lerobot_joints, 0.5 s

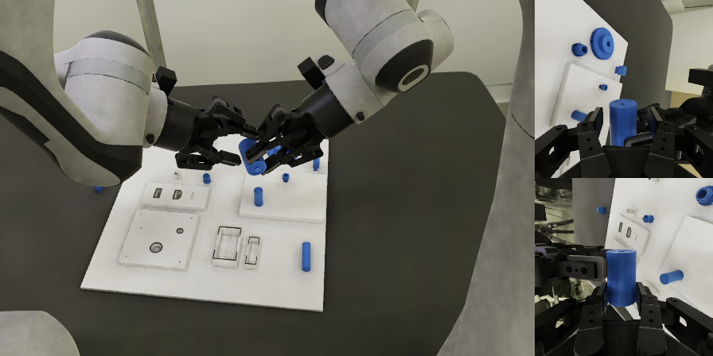R joints 47 12 -46 -143 72 110 -106, 406 -72 131, -11 81 -57, 8 -56 -82, 30. L joints 6 10 -26 -142 -93 137 10, 436 -42 136, 11 -81 -57, 7 -57 82, 50. Camera -151 5 702, 67 -10 -74, -15 -99 0
{"right_j1.pos": 46.9, "right_j2.pos": 12.4, "right_j3.pos": -46.0, "right_j4.pos": -142.8, "right_j5.pos": 72.1, "right_j6.pos": 109.9, "right_j7.pos": -105.9, "right_grip.pos": 36, "left_j1.pos": 5.6, "left_j2.pos": 9.7, "left_j3.pos": -25.8, "left_j4.pos": -142.5, "left_j5.pos": -93.0, "left_j6.pos": 136.9, "left_j7.pos": 9.7, "left_grip.pos": 59}

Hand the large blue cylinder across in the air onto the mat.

{"right_j1.pos": 46.9, "right_j2.pos": 12.4, "right_j3.pos": -46.0, "right_j4.pos": -142.8, "right_j5.pos": 72.1, "right_j6.pos": 109.9, "right_j7.pos": -105.9, "right_grip.pos": 1, "left_j1.pos": 4.9, "left_j2.pos": 11.2, "left_j3.pos": -25.7, "left_j4.pos": -141.4, "left_j5.pos": -93.3, "left_j6.pos": 138.1, "left_j7.pos": 10.1, "left_grip.pos": 59}
